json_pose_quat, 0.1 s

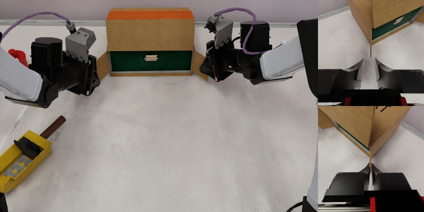R 484 -126 56, 65 64 -42, 71 -71 1, 3. L 444 174 47, 80 -42 -43, -47 -88 1, 30. Camera -246 -5 699, 67 0 -74, 1 -100 1
{"right": {"position": [0.484, -0.126, 0.056], "rotation": [0.200, -0.777, -0.325, -0.500], "gripper": 0.003}, "left": {"position": [0.444, 0.174, 0.047], "rotation": [0.131, 0.821, -0.201, 0.518], "gripper": 0.030}}

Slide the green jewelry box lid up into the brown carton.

{"right": {"rotation": [0.201, -0.777, -0.325, -0.500], "gripper": 0.000}, "left": {"position": [0.445, 0.172, 0.050], "rotation": [0.133, 0.817, -0.204, 0.523]}}
